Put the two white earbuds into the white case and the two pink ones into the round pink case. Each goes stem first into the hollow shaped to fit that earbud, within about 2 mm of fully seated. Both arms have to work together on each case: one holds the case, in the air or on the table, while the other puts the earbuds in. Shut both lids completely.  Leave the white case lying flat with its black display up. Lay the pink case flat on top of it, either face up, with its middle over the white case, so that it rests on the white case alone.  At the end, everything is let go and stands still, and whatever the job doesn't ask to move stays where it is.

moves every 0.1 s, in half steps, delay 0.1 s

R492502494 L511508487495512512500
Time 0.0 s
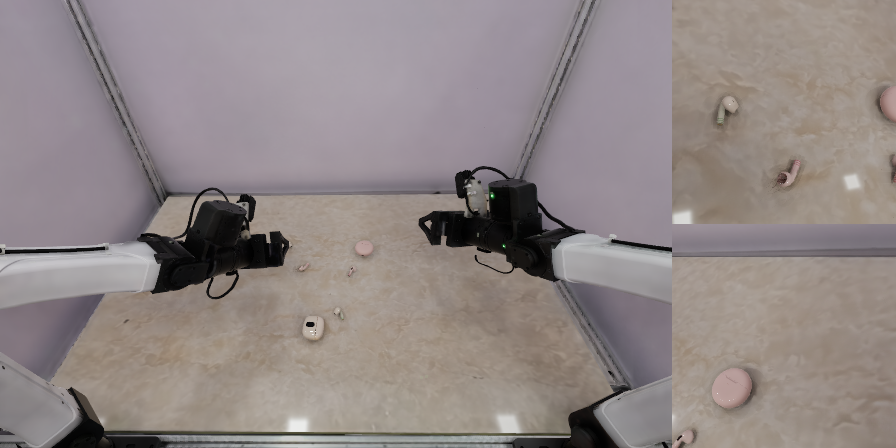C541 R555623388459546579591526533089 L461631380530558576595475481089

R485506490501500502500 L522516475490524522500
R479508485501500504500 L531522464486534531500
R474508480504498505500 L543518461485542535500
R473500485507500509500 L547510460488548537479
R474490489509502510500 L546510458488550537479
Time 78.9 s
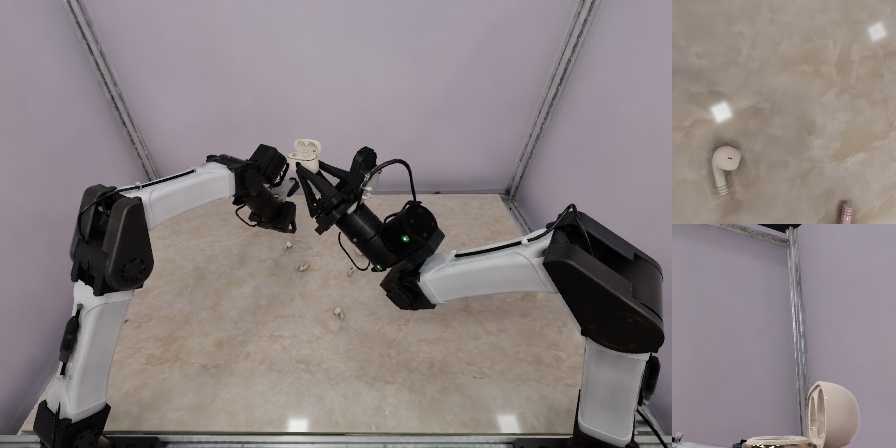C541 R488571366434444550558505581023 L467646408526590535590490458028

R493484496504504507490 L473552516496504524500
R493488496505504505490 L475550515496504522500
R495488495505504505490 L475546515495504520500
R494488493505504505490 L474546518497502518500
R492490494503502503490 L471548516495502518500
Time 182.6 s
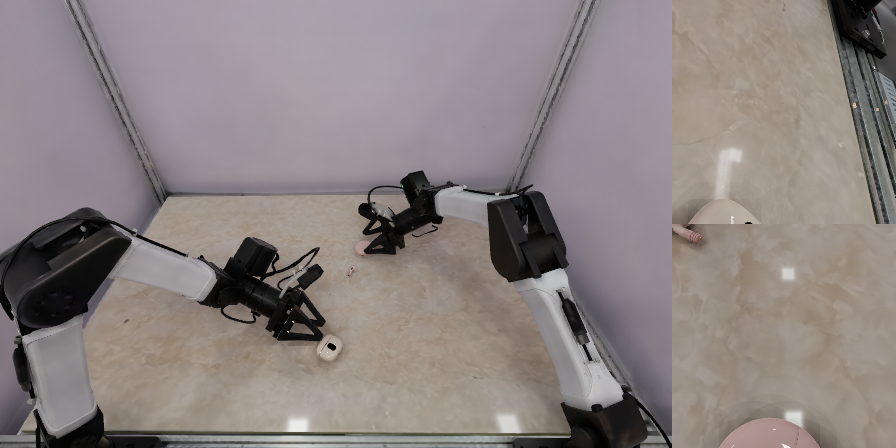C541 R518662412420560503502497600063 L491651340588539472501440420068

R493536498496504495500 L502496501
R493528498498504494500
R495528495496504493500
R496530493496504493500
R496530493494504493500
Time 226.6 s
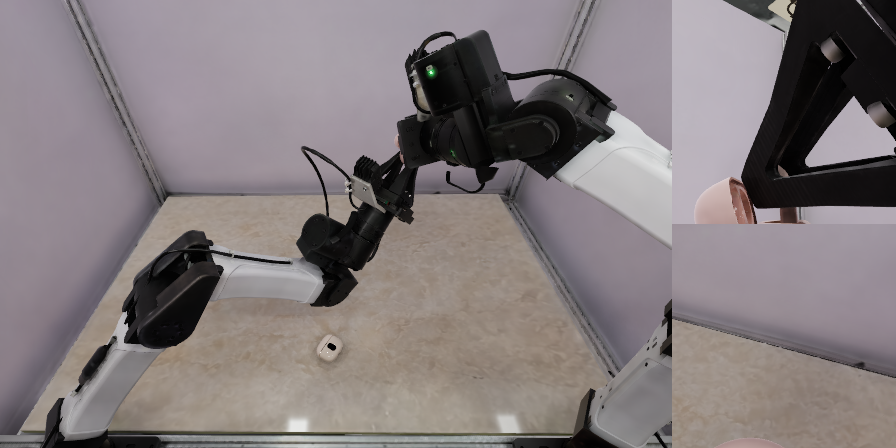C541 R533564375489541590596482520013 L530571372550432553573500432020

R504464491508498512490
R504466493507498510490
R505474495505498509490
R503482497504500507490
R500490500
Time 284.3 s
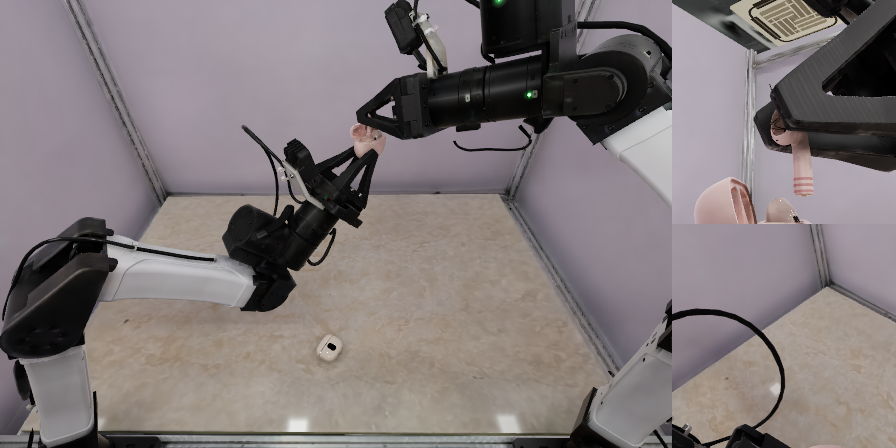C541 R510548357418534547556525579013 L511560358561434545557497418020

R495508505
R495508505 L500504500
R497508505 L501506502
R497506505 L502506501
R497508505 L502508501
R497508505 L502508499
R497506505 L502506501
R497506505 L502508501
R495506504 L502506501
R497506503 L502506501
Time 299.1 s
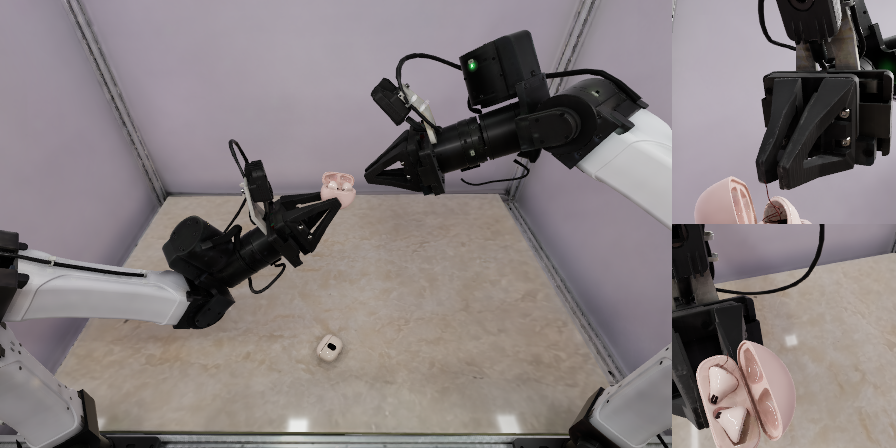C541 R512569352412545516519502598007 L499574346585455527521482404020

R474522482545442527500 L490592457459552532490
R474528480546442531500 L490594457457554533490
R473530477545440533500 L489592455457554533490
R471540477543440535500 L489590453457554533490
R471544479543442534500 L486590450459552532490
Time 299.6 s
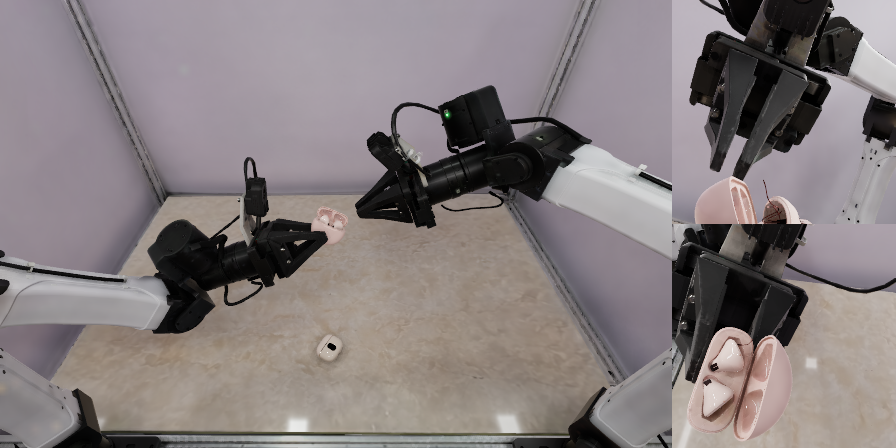C541 R509582349408538495490488599007 L495586339595470510499466406020

R475528486533456530500 L491570461468540526490
R474538489530458527500 L490568459468540526490
R475546484529458527500 L490566459466540526490
R479534485524464524500 L491562467470532525490
R476552482521464521500 L490570465466534528490
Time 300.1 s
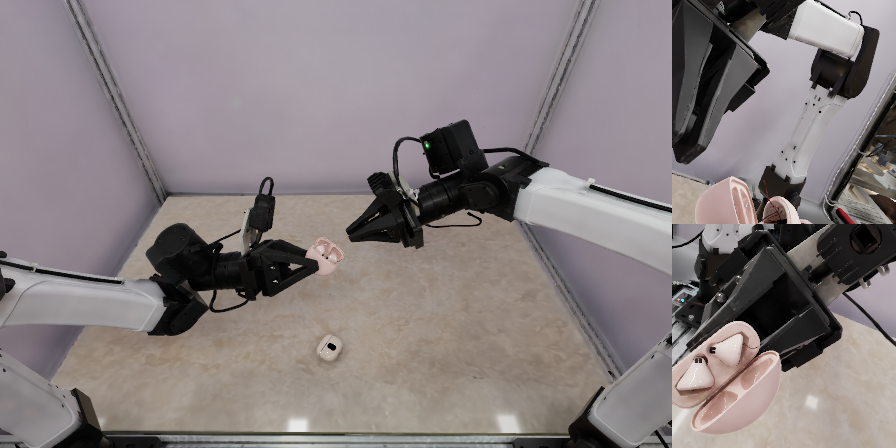C541 R504594347407530477468471590007 L492595332598481490482451415020

R474554476523462521500 L490574463465536529490
R479538477520466519500 L492568471468530528490
R475544470518466518500 L493566477470526525490
R479542469515468517500 L497560482474522524490
R480542466513468517500 L498562486474520524490
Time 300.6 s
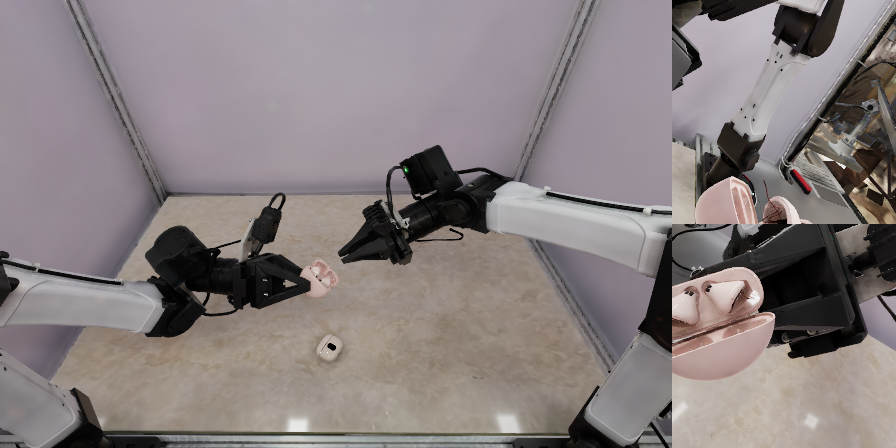C541 R501603345410529468458462583007 L490599327596486477474442423020

R482536472510472514500 L499556490477516521490
R486532473508476512500 L501550496480510518490
R488524474505478511500 L502546499482506518490
R490520474503480512500 L501542502483504515490
R491522476501482510500 L501540502485504515490
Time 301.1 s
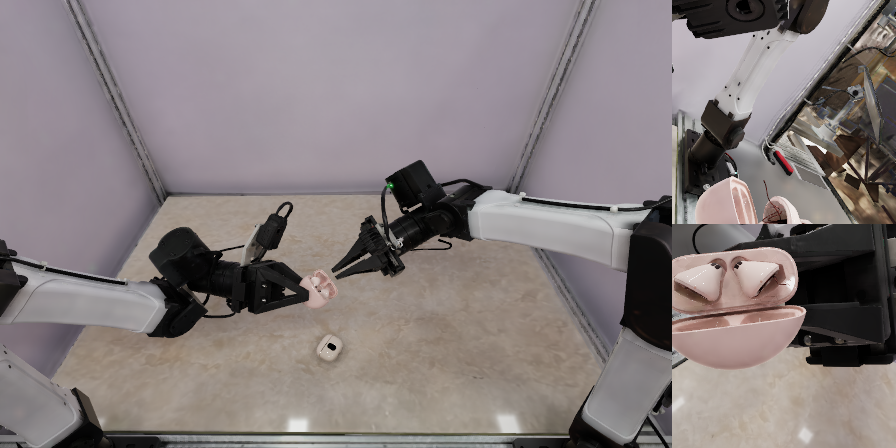C541 R498609342413529460451454574007 L490601325595489472471438427020

R492522477498482509500 L501540504485504515490
R492520477498484509500 L503536503487502512490
R492520477498482509500 L503526503488502510490
R492516479498484509500 L502516501493500506490
R495510481496486507500 L500504500
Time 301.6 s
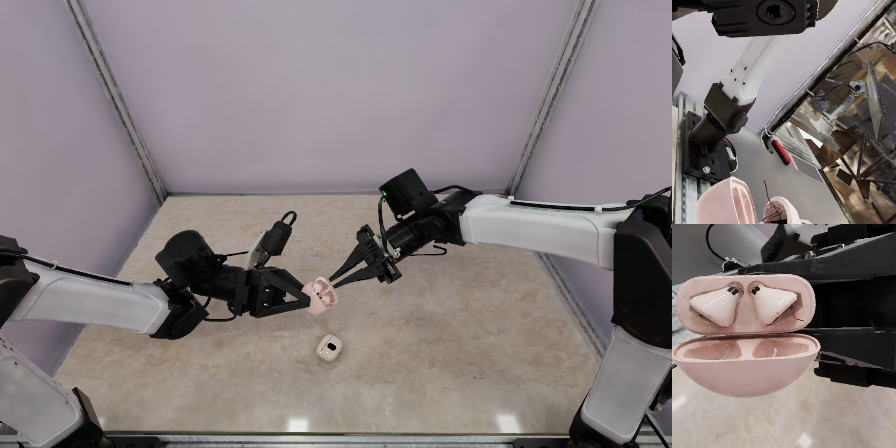C541 R497612340414529457449452571007 L490606325595492471474432431020

R496504485494488508500
R498500484494490508500
R498500484493490506500 L500494500
R498500486493490506500 L499494498
R497500488495490505500 L499494498
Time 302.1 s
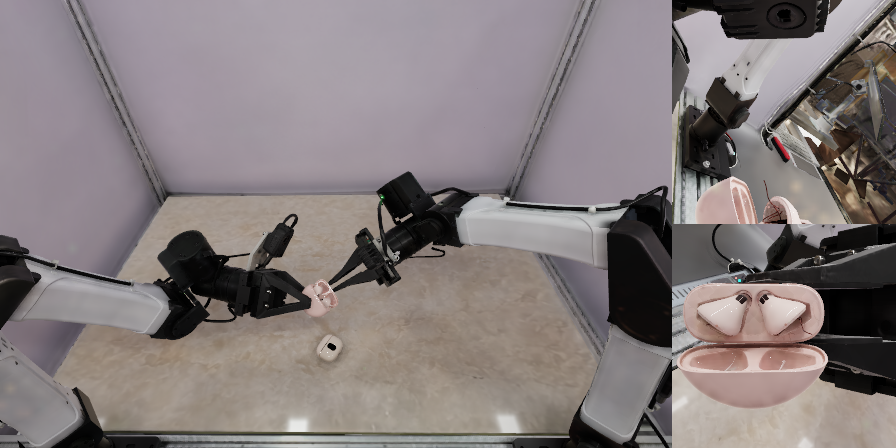C541 R497613340415528456447452570007 L490607325595493471475430433020

R497500490495494505500 L500494500
R499496496 L500494500
R499492498 L500494500
R500494500 L500494500
R501496502 L500494500
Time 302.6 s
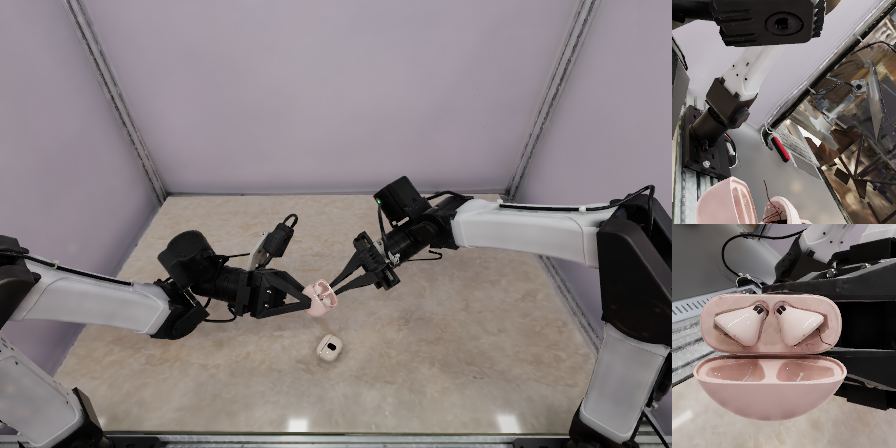C541 R497614338416525452446452569007 L490607325595493471475430433020

L500494500
L499496498
L499494498
L499496498
L499496498
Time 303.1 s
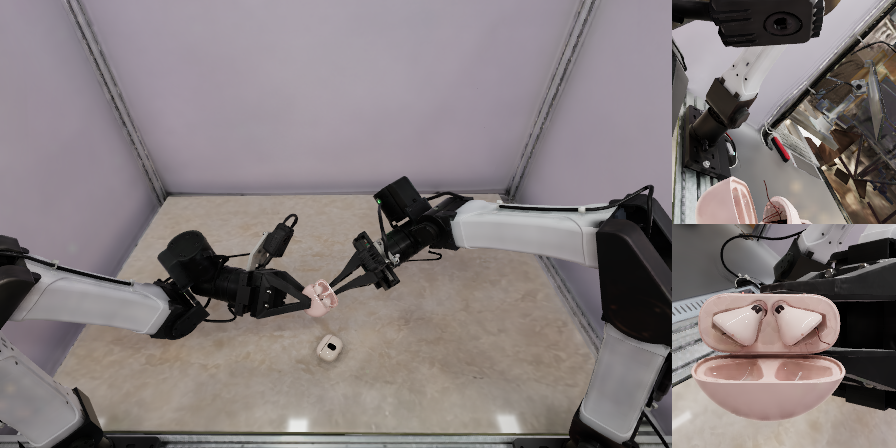C541 R497614338416524452446452569007 L490607325595493471475431433020

R500496500 L499496498
R500496500
R500496500
R500496500
R500496500
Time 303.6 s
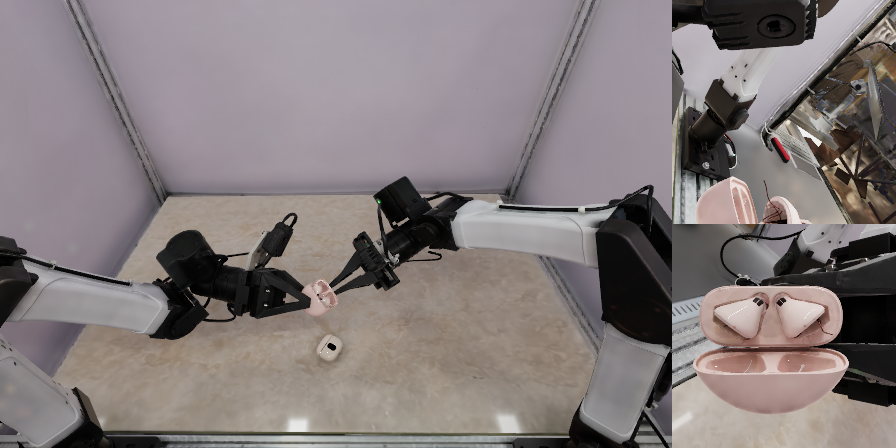C541 R497614338416524452446453570007 L490607325595493471474431432020

hold
hold
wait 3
R495504497
R490504493
R484504488
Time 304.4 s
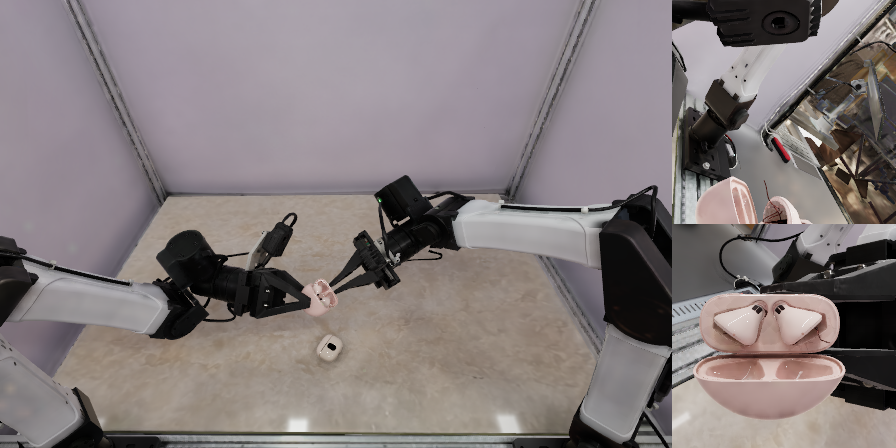C541 R497614338416524452446452569007 L490607325595493471474431432020

R482504487
R480502487
R480502489502502499500
R487492491
R494484493
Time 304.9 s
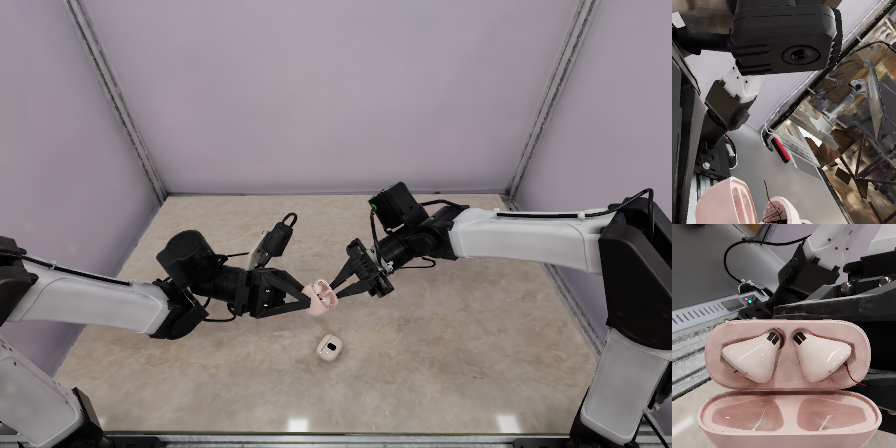C541 R493615334416524451445453569007 L490607325595493471474431432020

R500478494
R502476493
R502478491
R503478489
R504476484
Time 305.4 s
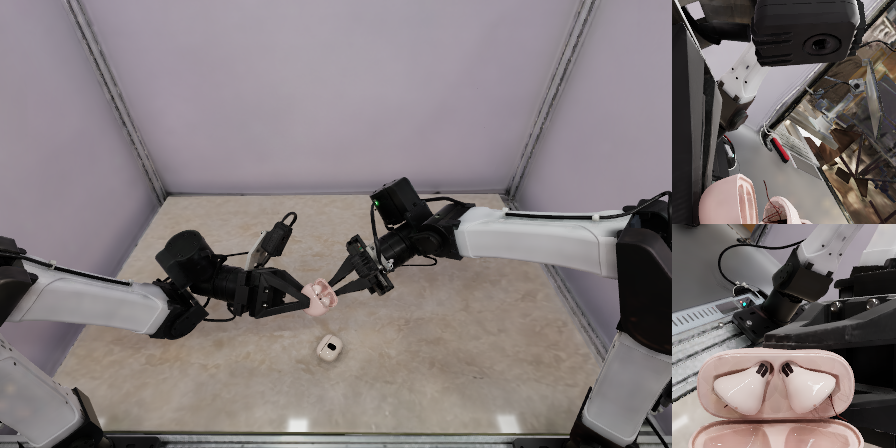C541 R493611334415525453447451569007 L490606325595493470473432431020

R505474480 L501504502
R503478482 L501506504
R501484483 L501506504
R498490486 L501506504
R500496492 L501506504
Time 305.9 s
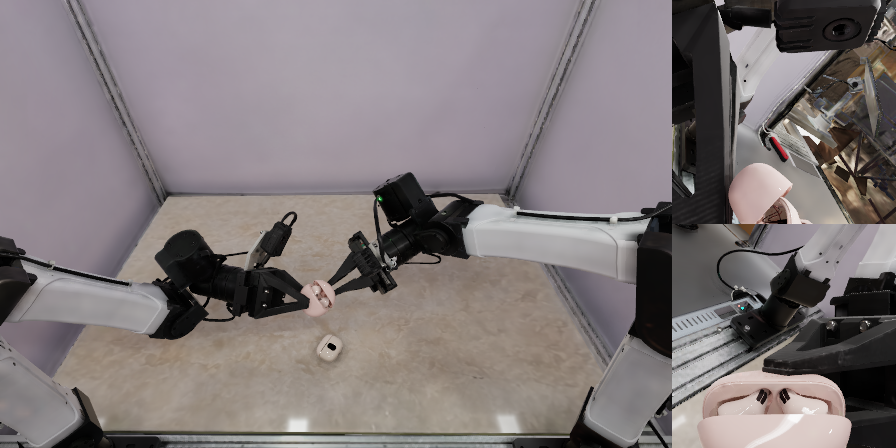C541 R494608332415525453447450569007 L489606324595492470473432431020

L501504504
L502504501
L502504501
hold
hold
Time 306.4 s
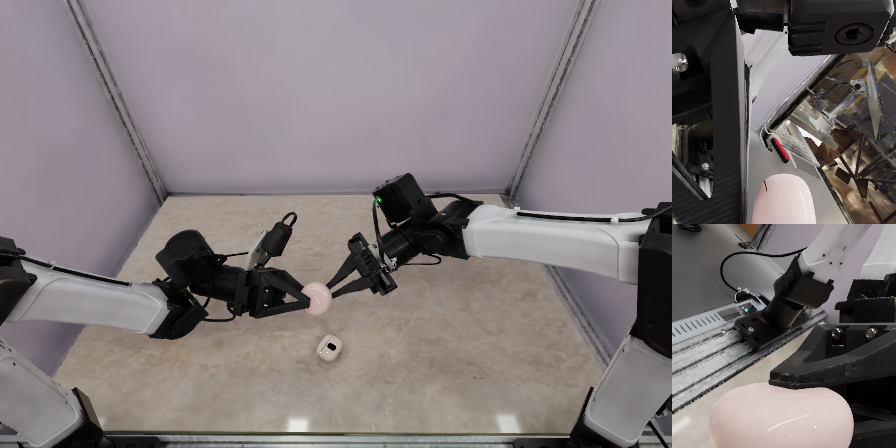C541 R494608331416525453447452569007 L490606325595493471474432432020

R500496500
R498494501
R498494501
R512498513 L501504502
R527504528502500499500 L499504502499500502490
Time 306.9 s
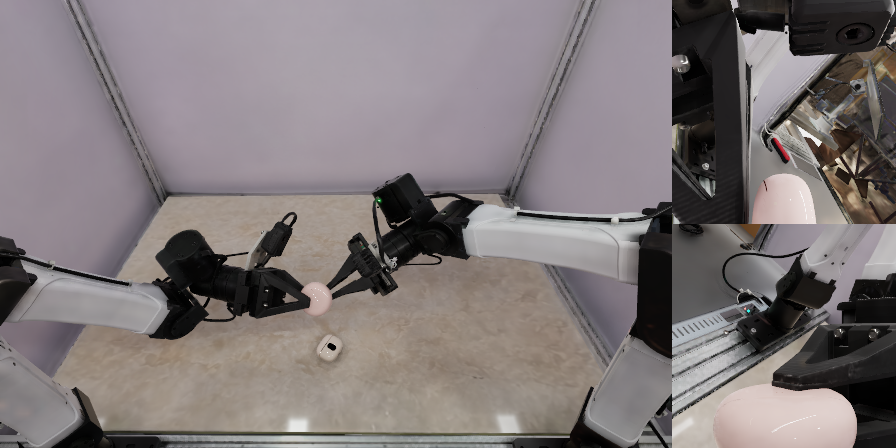C541 R494608331416525452446453570007 L490606325595493471474432432020

R541520540502508493540 L497520511491496507490
R550538552505514488540 L493536519484494511490
R552560552504522478540 L491558534473488516490
R551574548506526471520 L491578548464484521490
R540570537507524473514 L495562541469486517490
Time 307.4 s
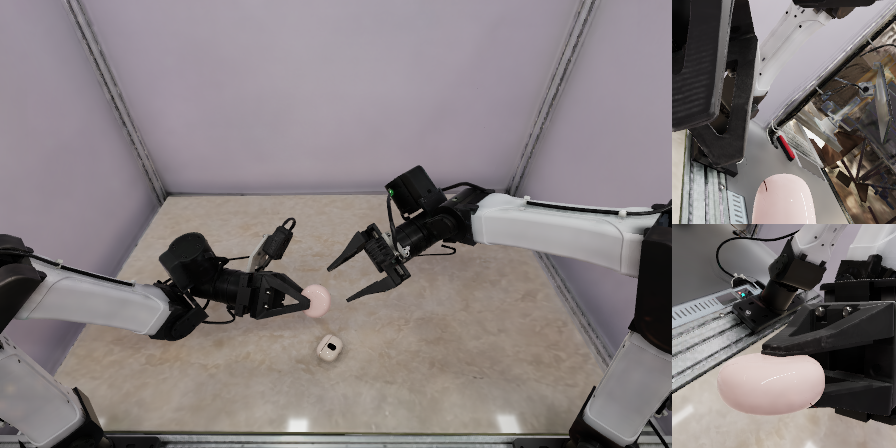C541 R501609338414528457448454573056 L489612328597496474480426435020

R537574535508524469500 L504558545468486513490
R536572538508526469500 L511552547470488511490
R534570540508526469500 L514554550469488509490
R532574541507526467500 L523550558469486507490
R527574542507526465500 L534534561473486501490
